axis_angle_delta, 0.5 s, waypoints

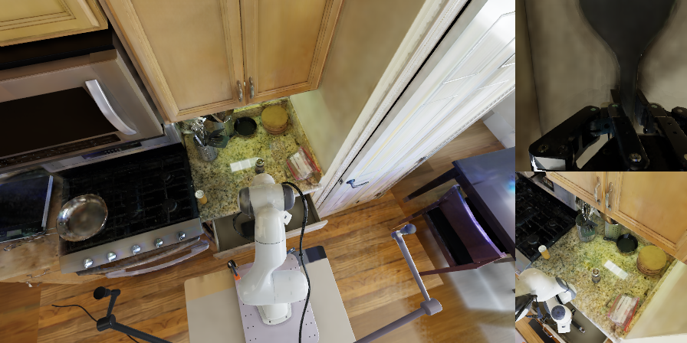R 366 -139 -150, 1 3 -100, 100 2 1, 21. Camera 4 59 1400, 42 -11 -90, -25 -97 0

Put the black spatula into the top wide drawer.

position: -0.8 -0.7 -0.2; rotation: -0.81 0.42 0.40 1.9; gripper: 0.0
